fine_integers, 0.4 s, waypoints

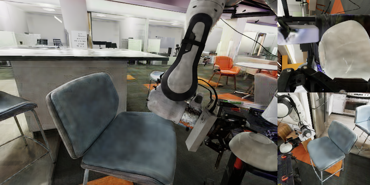R 187 214 205, -97 0 -24, 24 0 -97, 89. Camera 400 668 485, 32 -88 -34, -93 -36 5
18708,21383,20543,-13877,-13817,10813,8880

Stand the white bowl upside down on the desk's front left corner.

18978,21210,19761,-13969,-13933,10831,8880
